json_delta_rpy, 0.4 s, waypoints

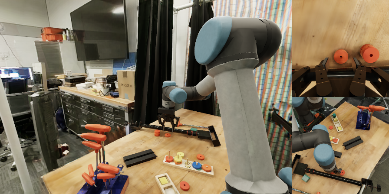R 567 -220 49, 1 0 -100, 92 38 1, 48. Camera 84 462 465, 68 -69 -24, -71 -70 -2

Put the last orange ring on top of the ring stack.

{"arm": {"position": {"x": -0.3, "y": 1.8, "z": -25.9}, "rotation": {"roll": 0.3, "pitch": 0.4, "yaw": -1.5}, "grip": 0.56}}
